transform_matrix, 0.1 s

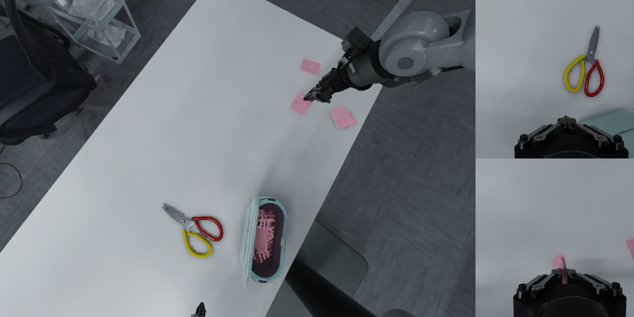R 472 -418 134, 33 8 -94, 8 -99 -6, 8. L 357 163 178, 15 -23 -96, 31 -91 27, 0. Camera 436 -37 762, 12 -18 -98, -77 -63 2
right matrix: 0.942 0.084 0.326 0.472 0.061 -0.995 0.081 -0.418 0.331 -0.056 -0.942 0.134; gripper: 0.008
left matrix: 0.940 0.307 0.148 0.357 0.335 -0.914 -0.229 0.163 0.065 0.265 -0.962 0.178; gripper: 0.000

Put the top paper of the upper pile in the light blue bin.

right matrix: 0.937 0.118 0.330 0.460 0.092 -0.991 0.092 -0.385 0.338 -0.056 -0.939 0.143; gripper: 0.000
left matrix: 0.940 0.306 0.148 0.357 0.334 -0.914 -0.230 0.163 0.065 0.265 -0.962 0.178
